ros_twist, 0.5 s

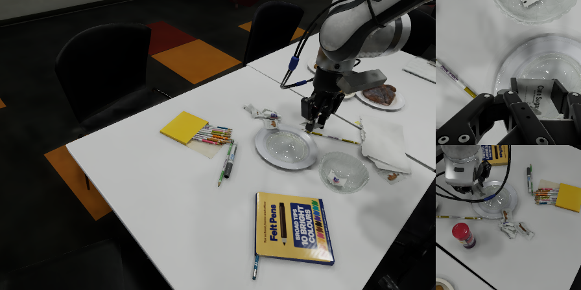R 556 -69 94, -16 10 -98, 14 99 8, 42. Camera 258 536 591, 54 -46 -70, -59 -80 8

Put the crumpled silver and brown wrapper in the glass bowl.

twist: {linear: {x: -0.118, y: 0.019, z: 0.004}, angular: {x: -0.02, y: 0.02, z: 0.07}}
gripper: {position: 0.032}
